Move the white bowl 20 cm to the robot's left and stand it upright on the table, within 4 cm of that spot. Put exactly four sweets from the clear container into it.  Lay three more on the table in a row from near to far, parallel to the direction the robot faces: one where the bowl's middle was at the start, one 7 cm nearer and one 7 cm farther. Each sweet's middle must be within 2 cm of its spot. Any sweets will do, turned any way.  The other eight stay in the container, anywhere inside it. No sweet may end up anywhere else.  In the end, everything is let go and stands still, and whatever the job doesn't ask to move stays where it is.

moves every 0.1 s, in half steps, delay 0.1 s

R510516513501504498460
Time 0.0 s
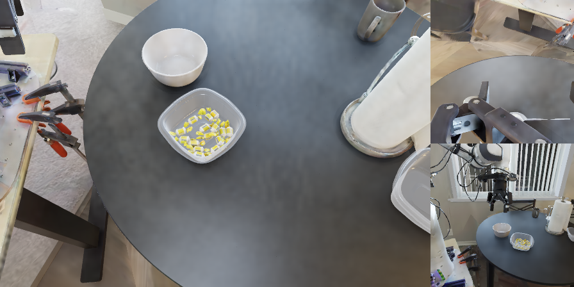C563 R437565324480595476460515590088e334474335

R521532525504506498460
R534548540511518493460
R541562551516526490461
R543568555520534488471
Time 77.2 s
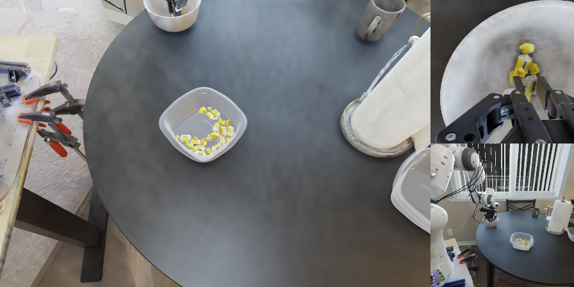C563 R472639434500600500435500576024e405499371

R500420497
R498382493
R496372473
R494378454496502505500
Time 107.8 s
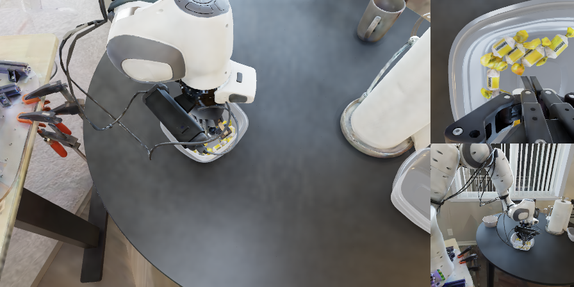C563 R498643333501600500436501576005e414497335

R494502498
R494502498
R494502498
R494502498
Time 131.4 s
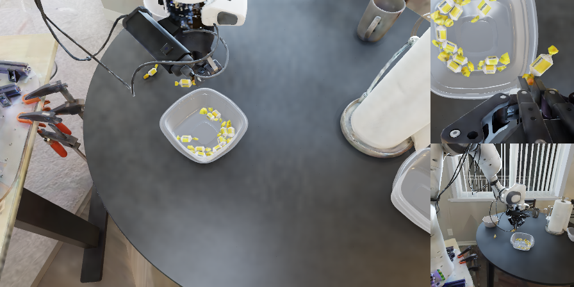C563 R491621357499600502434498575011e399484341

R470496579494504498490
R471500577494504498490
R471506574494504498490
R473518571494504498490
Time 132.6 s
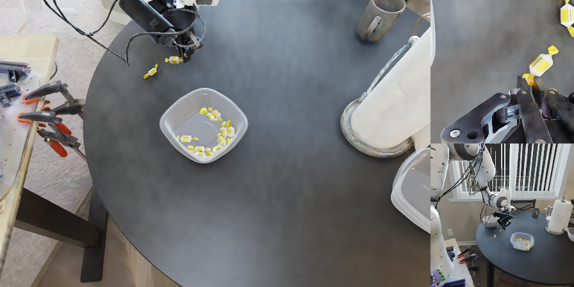C563 R482634384499600502435498576011e404489350

R510534500494502498490
R510530500494502498490
R511526499493502499490
R513522497493502499490
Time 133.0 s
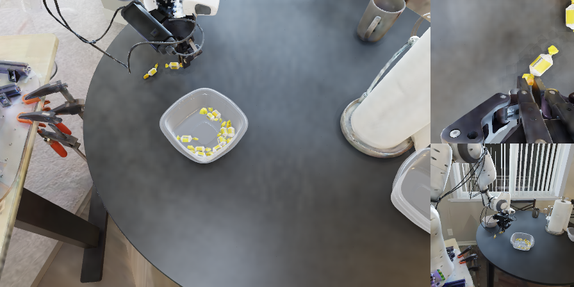C563 R481639385499600503435498576011e406491351

R514522499494502498490
R515522497494502498490
R515522497494502498490
R514516496493502499490
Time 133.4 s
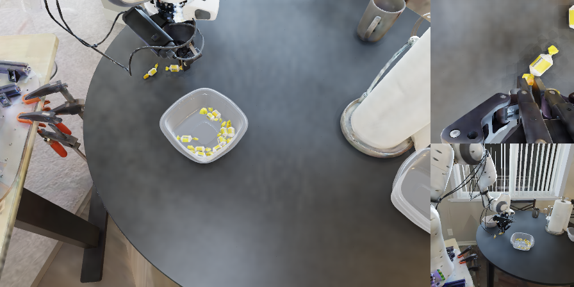C563 R481642385499600503435497576011e408493351

R515510497493502499490
R517506495494502498490
R517502495494502498490
R514502496494502498490
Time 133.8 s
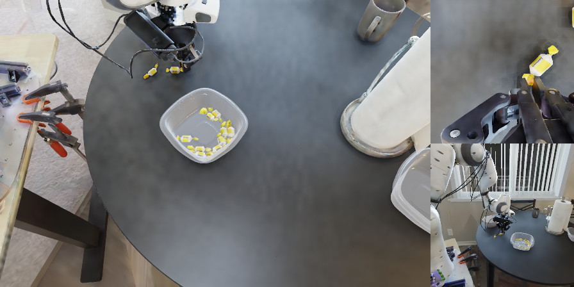C563 R481643385499600503435497576011e409494351

R514502496493502499490
R511502496493502499490
R507504498
hold
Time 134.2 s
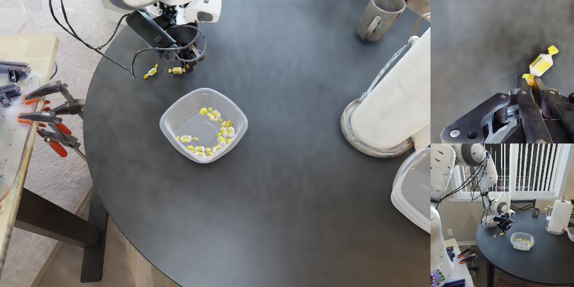C563 R483643385501600501436500577011e409494352

hold
R495498496
R495498496
R497498497
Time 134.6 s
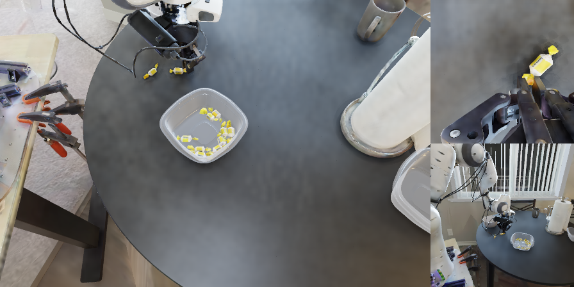C563 R483644385500600500436500577011e410495353

hold
hold
hold
hold
R497496500500500500514
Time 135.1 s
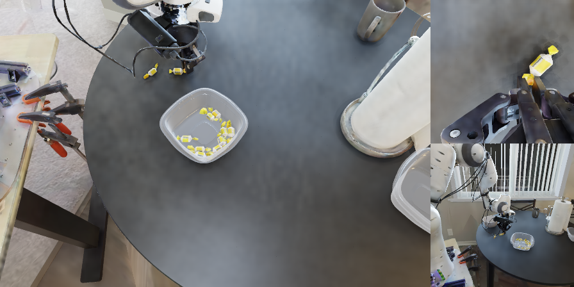C563 R483644384500600499436500577011e410495353

R497494500500500500514
R497478500500500500514
R500462500501500498505
R498422496501502498500
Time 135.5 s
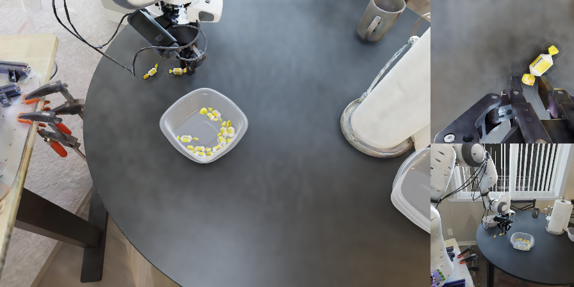C563 R483643384500600499436500577025e409494353

R496388492500506500500
R493378477498514499500
R490384464497522497500
R488408444497526497500
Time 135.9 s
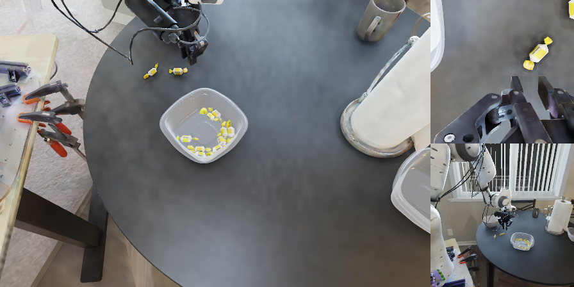C563 R485631383500600497438502579025e403489351

R483432429497530497500
R481454418497530497500
R481466412497530497500
R483474409495530496500
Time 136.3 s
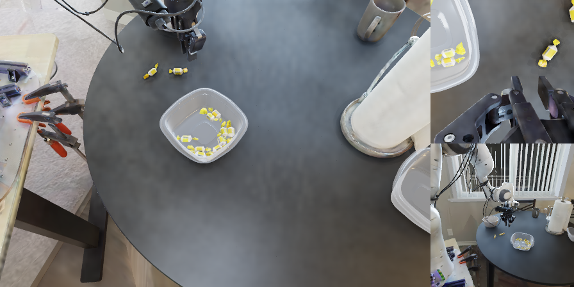C563 R486621374501600495450505586025e397484348

R483480409495528496500
R483482409495528496500
R485484411495528496500
R485486411495528496500
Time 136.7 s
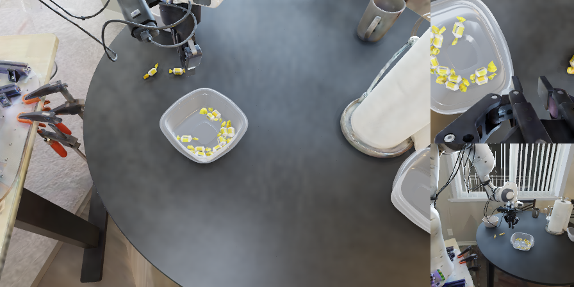C563 R486619360502600491463509593025e394482345

R486486412495528496500
R485488439497520497500
R484490446497518497500
R485490455497516497500
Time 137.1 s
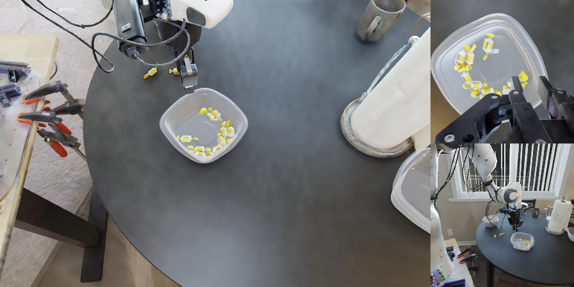C563 R487618348501599488476512596025e393481343

R485490455497516497500
R485490462500512497500
R485490467500510497500
R484492472501506498500
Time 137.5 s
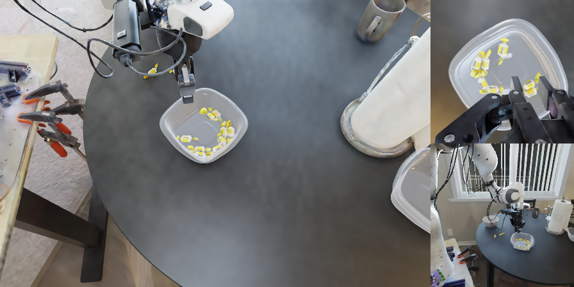C563 R487617342501599486483514597025e393481342

R486492476
R485492477
R486492479501502498500
R486492479
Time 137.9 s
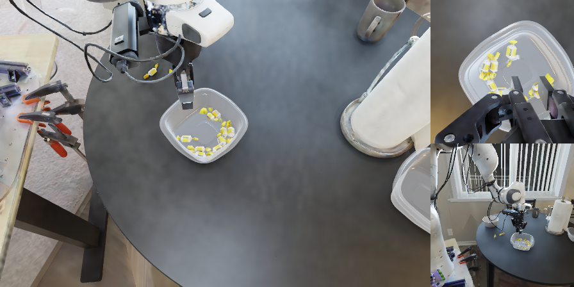C563 R487617338501599486486514598025e393481341

R486492479
R486492486
R485492490
R485494496
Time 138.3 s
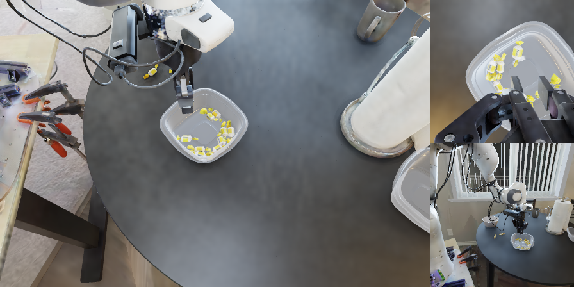C563 R487617335501599485487515598025e393481340

R484494497
R484494497
R486494499
R488494498
